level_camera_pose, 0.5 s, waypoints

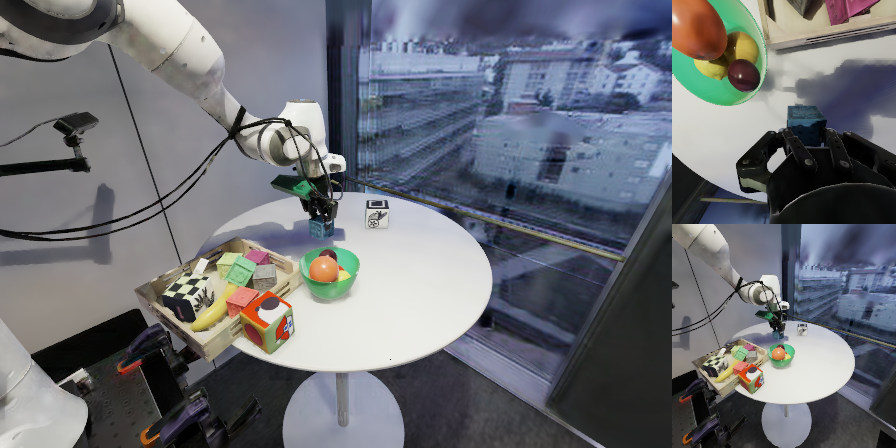R -50 400 744, 8 99 8, -73 1 68, 46. Camera 502, -1 47 88, 100 1 0
R488600436508599508427501568046

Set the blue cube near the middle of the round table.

R488609439509599508429500570005
